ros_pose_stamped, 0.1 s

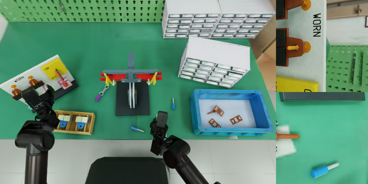R 418 -133 19, 70 -12 -71, -17 -99 0, 29. L 501 478 209, 77 56 -32, 59 -81 0, 87. Camera 138 -19 990, 43 1 -90, 2 -100 0
right_pose: {position: {x: 0.4179, y: -0.1330, z: 0.0189}, orientation: {x: 0.920, y: -0.080, z: 0.381, w: 0.033}}
right_gripper: {position: 0.0292}
left_pose: {position: {x: 0.5014, y: 0.4782, z: 0.2094}, orientation: {x: -0.771, y: -0.251, z: -0.555, w: 0.183}}
left_gripper: {position: 0.0874}

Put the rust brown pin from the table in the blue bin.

right_pose: {position: {x: 0.4181, y: -0.1327, z: 0.0192}, orientation: {x: 0.921, y: -0.079, z: 0.381, w: 0.033}}
right_gripper: {position: 0.0263}
left_pose: {position: {x: 0.5013, y: 0.4782, z: 0.2094}, orientation: {x: -0.772, y: -0.251, z: -0.555, w: 0.182}}
left_gripper: {position: 0.0875}
